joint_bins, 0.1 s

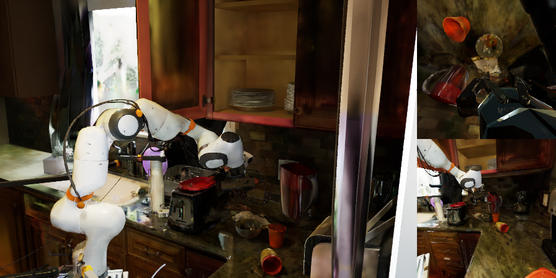R joints 68 11 -45 -116 42 142 -85, 588 323 202, 23 44 -87, -96 22 -14, 54. Camera 224 -1252 810, 14 97 -22, 99 -14 0

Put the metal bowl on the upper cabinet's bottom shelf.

120 130 136 122 162 132 100 88
